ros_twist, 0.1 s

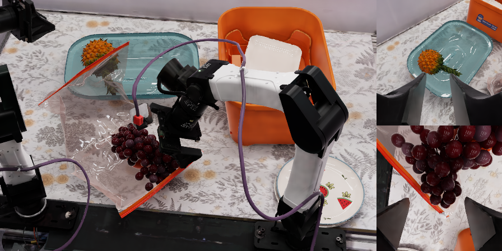R 150 -10 109, -10 44 -89, 95 30 5, 84. L 358 324 290, 74 -65 -19, -66 -75 2, 34. Camera -694 -139 1145, 66 8 -74, 12 -99 0

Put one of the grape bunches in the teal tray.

right_twist: {linear: {x: 0.001, y: 0.000, z: -0.021}, angular: {x: 0.00, y: 0.00, z: 0.00}}
right_gripper: {position: 0.084}
left_twist: {linear: {x: 0.000, y: 0.000, z: 0.000}, angular: {x: 0.00, y: 0.00, z: 0.00}}
left_gripper: {position: 0.033}
